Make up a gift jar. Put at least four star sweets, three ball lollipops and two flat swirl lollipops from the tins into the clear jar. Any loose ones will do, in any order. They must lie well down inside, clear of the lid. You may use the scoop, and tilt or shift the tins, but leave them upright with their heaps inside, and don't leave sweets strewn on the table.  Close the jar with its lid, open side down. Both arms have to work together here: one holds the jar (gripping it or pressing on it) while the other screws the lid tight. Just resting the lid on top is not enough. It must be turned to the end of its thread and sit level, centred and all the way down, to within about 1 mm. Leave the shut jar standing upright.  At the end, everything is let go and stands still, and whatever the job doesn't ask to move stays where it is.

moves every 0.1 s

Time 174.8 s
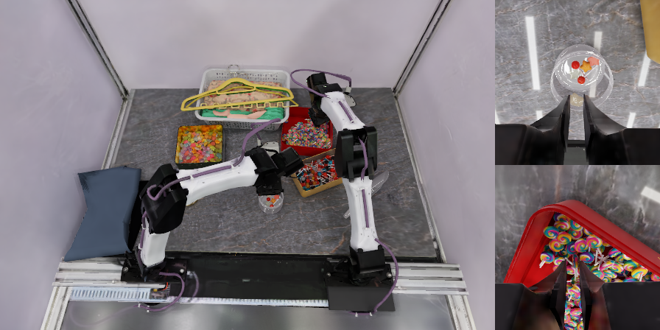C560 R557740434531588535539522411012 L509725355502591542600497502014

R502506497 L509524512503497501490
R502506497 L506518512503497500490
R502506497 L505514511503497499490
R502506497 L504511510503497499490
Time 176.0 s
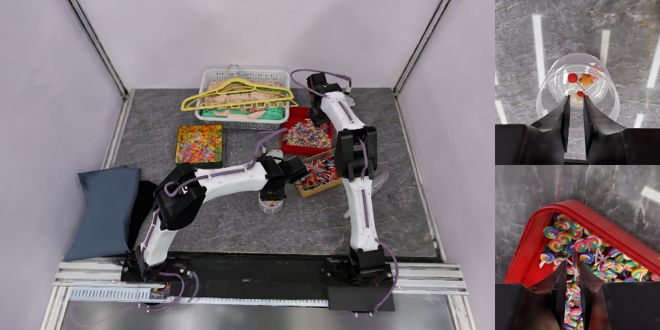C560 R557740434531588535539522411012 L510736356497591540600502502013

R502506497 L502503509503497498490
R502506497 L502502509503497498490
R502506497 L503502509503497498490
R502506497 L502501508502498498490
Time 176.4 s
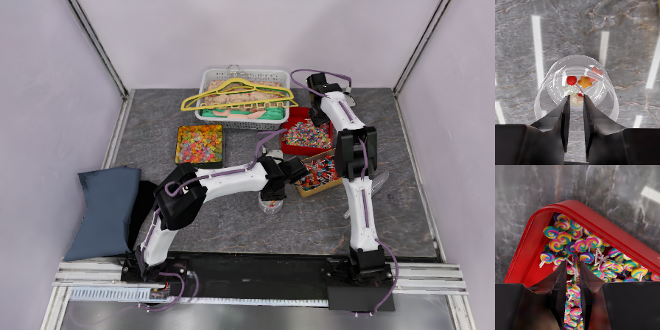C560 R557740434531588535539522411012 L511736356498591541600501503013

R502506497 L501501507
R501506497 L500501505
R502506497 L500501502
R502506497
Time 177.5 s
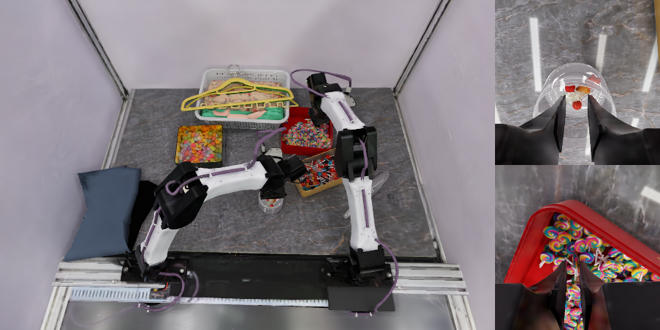C560 R557740434531588535539522411012 L511737358498591542600500505022

R507490496 L499469499503500496500
R507490496 L498461499504500494500
R507490496 L486453499504499492500
R507491496 L475450501503497491500
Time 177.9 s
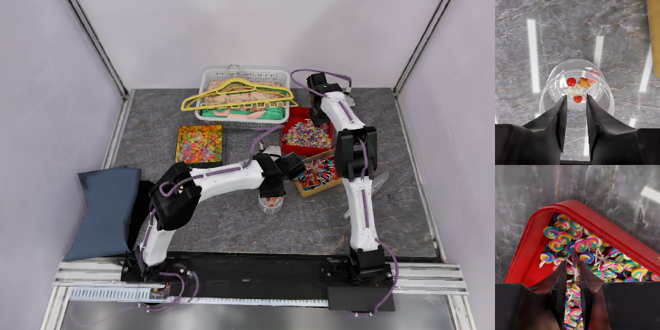C560 R557740434531588535539522411012 L509731358500590544600497505020

R507491496 L470457500502496492500
R507492497 L464470502500496494500
R506494497 L459484500498496495500
R506496497 L455494497496496496500
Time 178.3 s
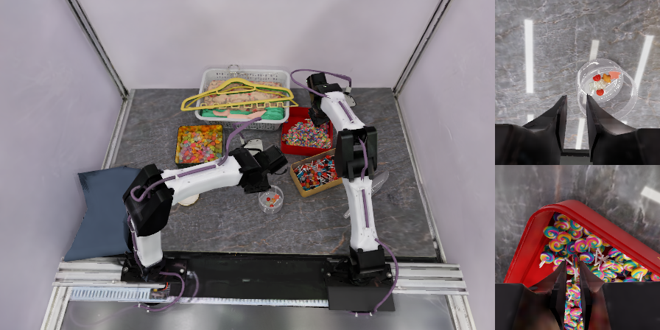C560 R557740434531588535539522411012 L497725359500590544599495512020

R506496497 L468493498497498495500
R506497498499501500500 L473489501499499493500
R505494501 L473488501499499492500
R504495502 L465491500498498493500
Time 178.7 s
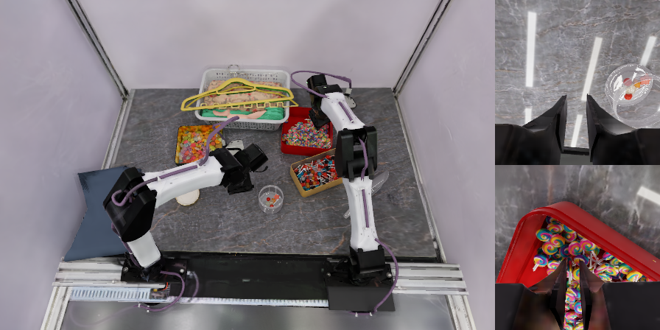C560 R558742433532589534539520410012 L484726358498591542598494518020

R503494502 L472490501498499493500
R502495503 L474490501499500493500
R501495502 L473492500499500493500
R501496503 L465494499498500493500
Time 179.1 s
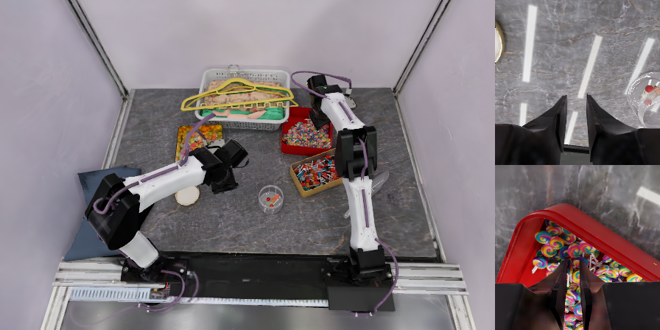C560 R558742433532589533539520410012 L472726359497592539597493524020

R501497503 L472492500499500494500
R501497502501501501500 L473491501499501493500
R502497502 L473493500499501494500
R501498502 L465496499498500494500
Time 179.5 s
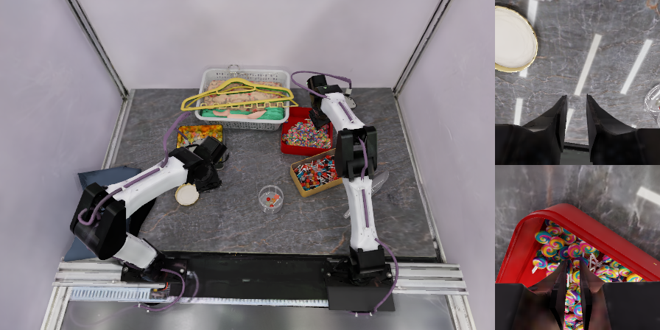C560 R558742433532589533539520410012 L460726359497593537595491530020

R501498502 L471495500499500495500
R501498502 L473494499499501494500
R501498502 L472494499499502494500
R501498502 L465496498498502494500
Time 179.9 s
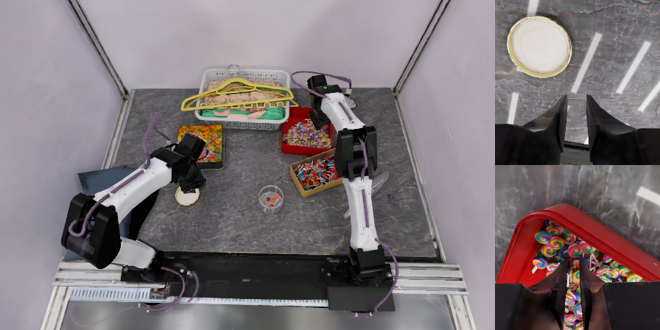C560 R558742433532589533539520410012 L449726360497594534593490536020

R501498502 L472495499499502495500
R501498502 L473495499499503495500
R501498502 L473497498498503495500
R501498502 L466498497497502495500
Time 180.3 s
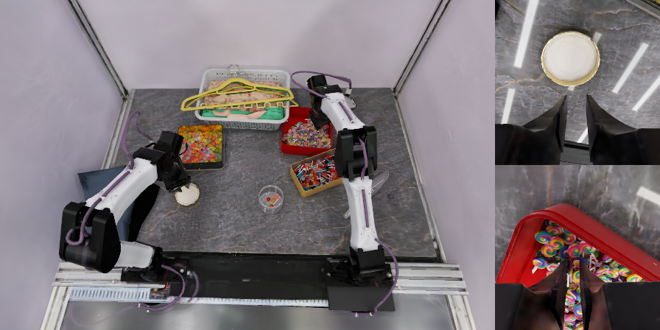C560 R558742433532589533539520410012 L437726361497595532591489541020

R501498502 L472498497498502495500
R501498502 L484506496495505496500
R501498502 L494514496492506496500
R501498502 L497519497490506496500
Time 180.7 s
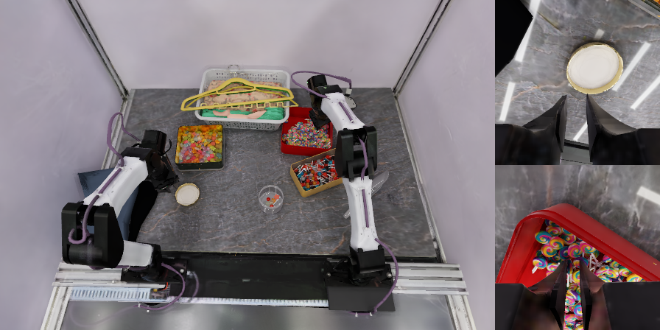C560 R558742433532589533539520410012 L429729361497596526590491543020

R501498502 L499517498491504496500
R501498502 L502512500494504496500
R501498502 L505507503496504496500
R501498502 L506506504497504496500
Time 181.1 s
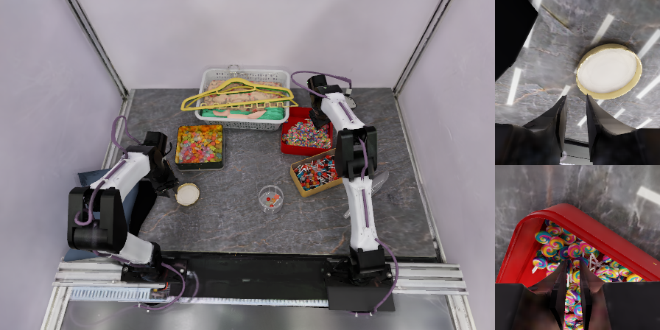C560 R558742433532589533539520410012 L428735359496599516590496543020

R501498502 L506506505497504496500
R501498502 L506503507499503496500
R501498502 L506502509500503496500
R501498502 L506502511500503496500
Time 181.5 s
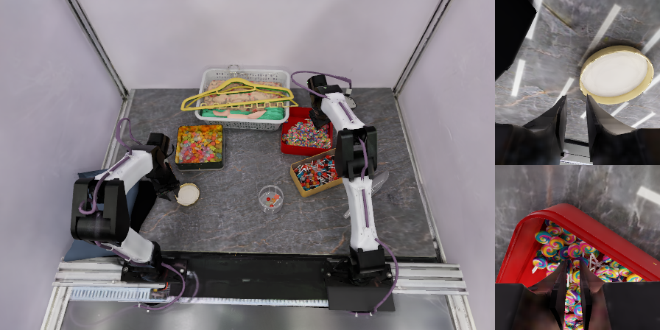C560 R558742433532589533539520410012 L428738358496599510590499543020

R501498502 L506500511500503496500
R501498502 L506497511502503496500
R501498502 L506494511503502496500
R501498502 L506492511504502496500
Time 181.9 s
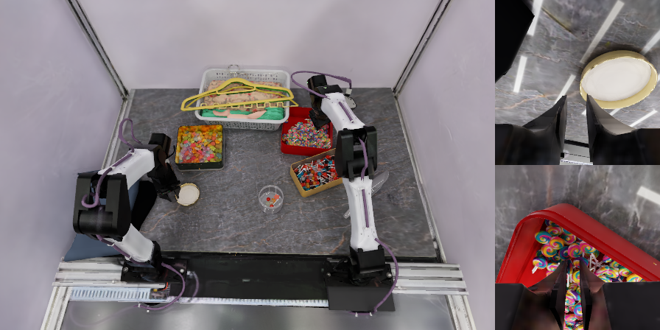C560 R558742433532589533539520410012 L428740358496600508590500543020

R501498502 L506492510504502496500
R501498502 L507492510504502496500
R501498502 L506493509503502496500
R501498502 L504495506502502497500
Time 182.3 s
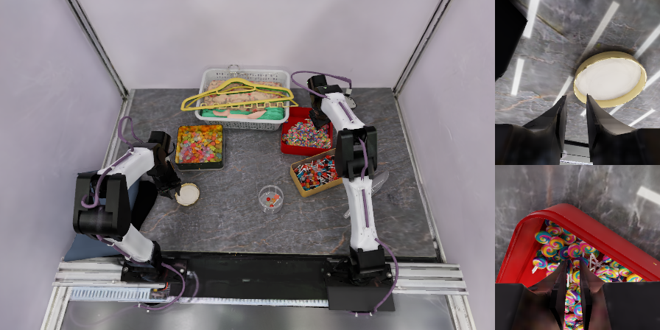C560 R558742433532589533539520410012 L429739360499599510591497542020

R501498502 L503497503
R501498502
R501498502
R501498502
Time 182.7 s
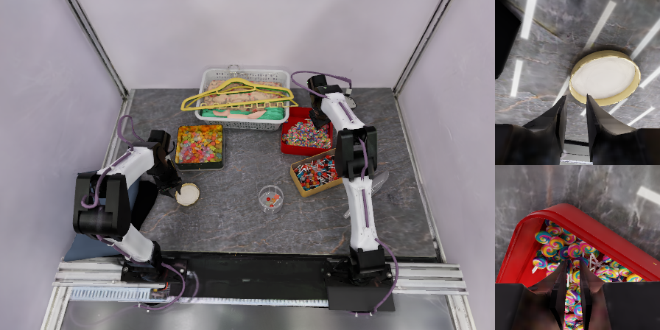C560 R558742433532589533539520410012 L429738361500599511591495541020

R501498502
R501498502
R500497504 L497505497498499501495
R500497505 L495509496496498501495
R500496505 L494510495495498501500
R500497504 L495513496494498501500
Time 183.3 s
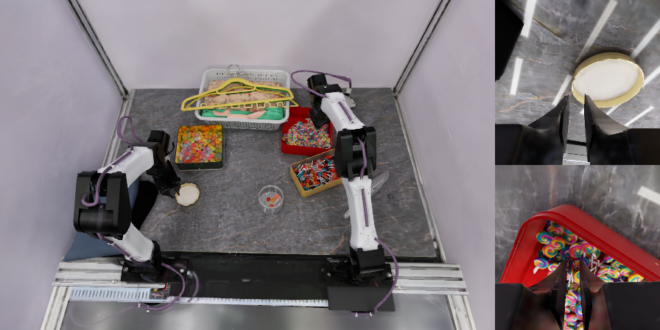C560 R558742434532589533539520410012 L429739360500600509591496542015

R500497502 L497514496494499501500
R500497502 L498512498494499500500
R500497502 L499512499495499500500
R500497502 L499511501495499500500
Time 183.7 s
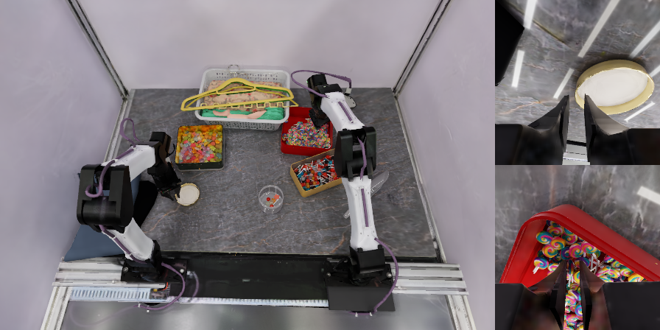C560 R558742434532589533539520410012 L428743359500600504590499543015

R500497502 L499511500495500501500
R500497502 L499508499496500501500
R500497502 L499505498
R500497502 L499503498
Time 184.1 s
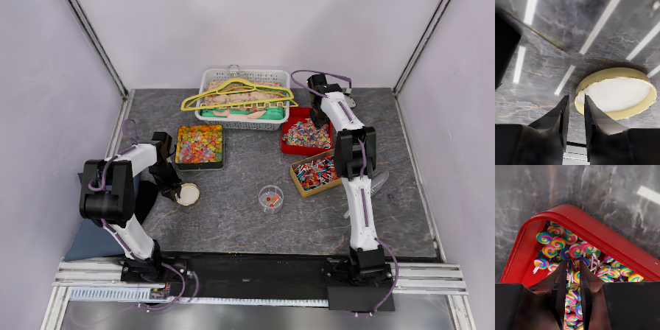C560 R558742434531589533539520410012 L428744360500600501590500543015

R500497502 L499502498
R500497501 L500502498
R500497501 L500502498
R500497501 L500502498
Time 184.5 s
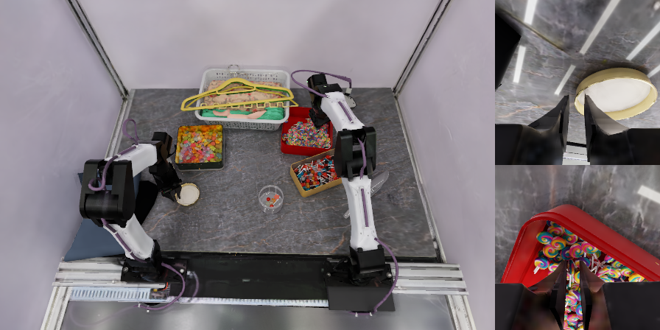C560 R558742435531589533538520410012 L428745360500600500590500543015

R500497501 L500502498
R500497501
R500497501
R500497501
R500497501
R500498501
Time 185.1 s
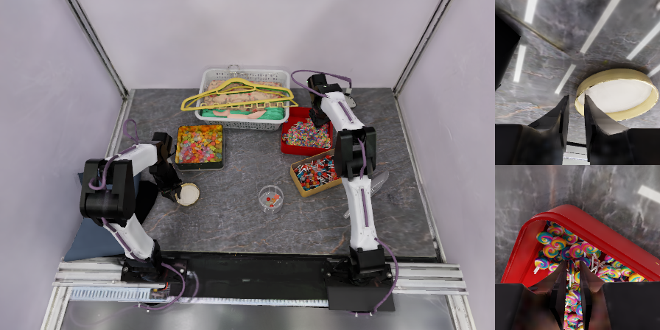C560 R558742435531589533538520410012 L428745359500600500590500543015

R500497501501500500488
R500498501501500500488
R500498501501500500494
hold
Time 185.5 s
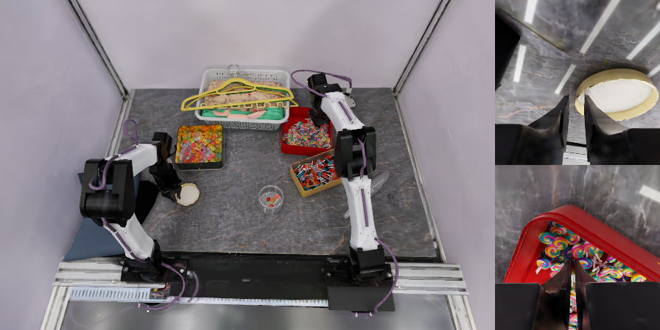C560 R558742435531589534538521410003 L428745359500600500590500543015

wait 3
R500498499
R501493498
R502487496501500499498
R502481495502500500498
R503476494
R502476494
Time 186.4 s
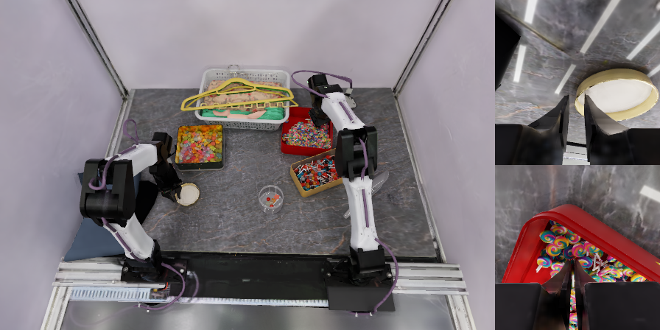C560 R558742434531589534538522410002 L428745359500600500590500543015

R502477497
R501479497
R500480497
R500480497
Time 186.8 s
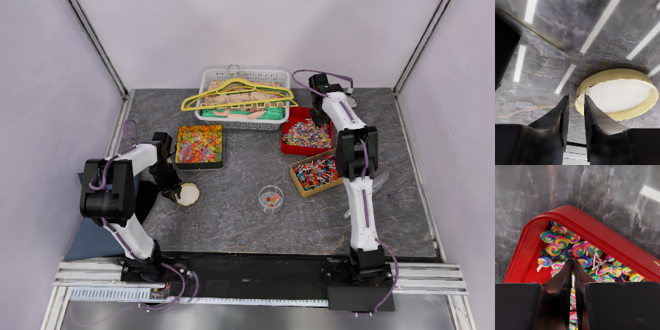C560 R559741434531589534538522410002 L428745359500600500590500543015

R500480497
R500481498
R500485499
R500492500
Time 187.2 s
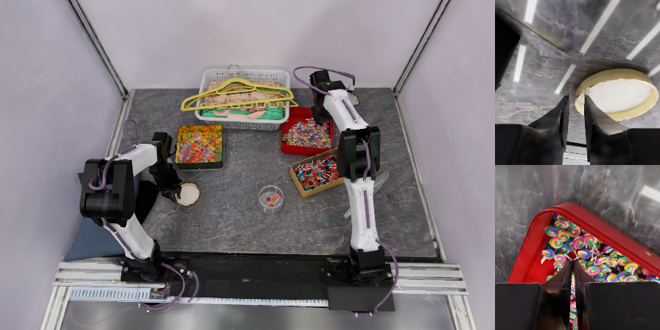C560 R559736433531588535538523410002 L428745359500600500590500543015

hold
R500503501
R500503501
R500503501
R500503501
R499503501
R500503501
R500503501
R500503501
R500503501
R501484497502500500498
R503466493504500500498
R503449486505499500498
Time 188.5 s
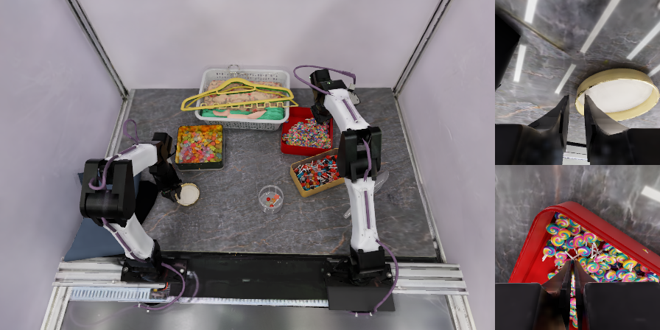C560 R559733433531588536538523410002 L428745359500600500590500543015

R502434479506499500498
R493444470503495500498
R485465461500492500498
R477489454495489499498
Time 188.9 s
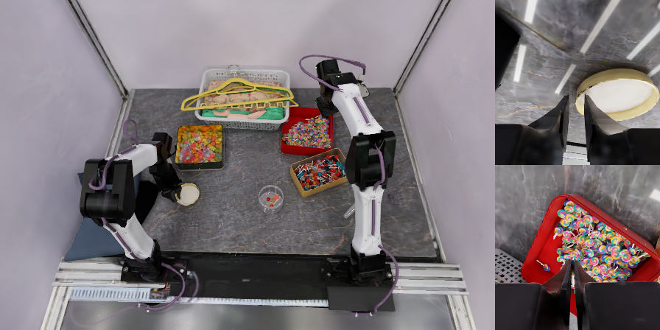C560 R559716425530586541539528412002 L428745359500600500590500543015

R477503464494490499498
R471503470496488501498
R470500470498488502498
R469498462497487502498
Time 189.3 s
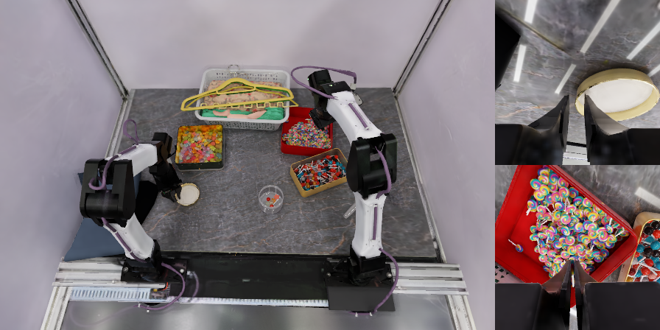C560 R553719414528588538547521415002 L428745359500600500590500543015

R471493470499489502498
R469491472500488503498
R469495470499488503498
R468501461497487503498
